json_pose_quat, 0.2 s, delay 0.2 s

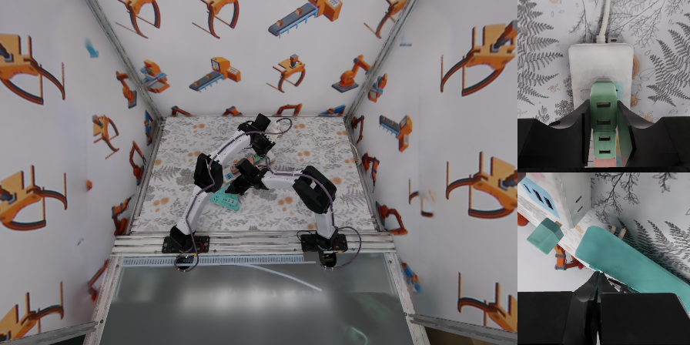R 237 129 52, 15 64 -76, -65 -52 -56, 0. L 441 -44 69, 26 -42 -87, -85 -52 0, 27. Camera -160 -4 943, 48 -2 -87, -2 -100 1
{"right": {"position": [0.237, 0.129, 0.052], "rotation": [0.345, -0.869, 0.350, 0.052], "gripper": 0.000}, "left": {"position": [0.441, -0.044, 0.069], "rotation": [0.124, 0.844, -0.472, 0.224], "gripper": 0.027}}

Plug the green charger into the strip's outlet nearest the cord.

{"right": {"position": [0.236, 0.125, 0.046], "rotation": [0.332, -0.873, 0.352, 0.052]}, "left": {"position": [0.434, -0.037, 0.042], "rotation": [0.120, 0.851, -0.473, 0.193], "gripper": 0.000}}
